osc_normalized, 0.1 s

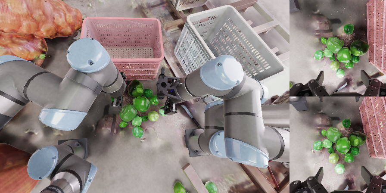R 218 -122 389, 10 24 -97, 98 -17 6, 87. L 245 54 388, 3 -14 -99, 98 -18 6, 88. Camera 70 4 905, 31 -8 -95, -8 -99 6

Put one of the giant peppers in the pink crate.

[-0.062, 0.100, -0.129, -0.029, -0.045, -0.129, -0.99, 0.012, 0.061, -0.130, -0.040, -0.042, -0.133, -1.00]
